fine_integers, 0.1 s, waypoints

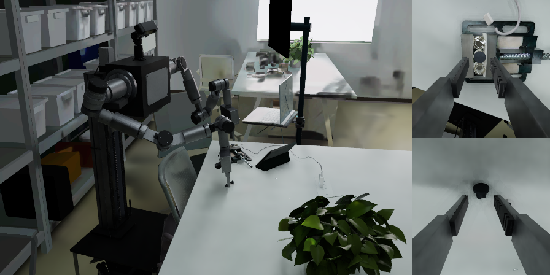R 459 -43 24, 10 9 -99, -31 95 5, 31. L 359 349 102, 13 5 -99, 61 -79 5, 26. Camera 940 -1679 870, -32 88 -34, 94 34 0
45890,-4325,2419,-4753,29883,1047,3138,35897,34945,10233,-29617,-10231,-2224,2638

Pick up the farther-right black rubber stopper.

45971,-4337,2113,-4499,29903,971,2440,35818,34956,10167,-29641,-10226,-2136,2571
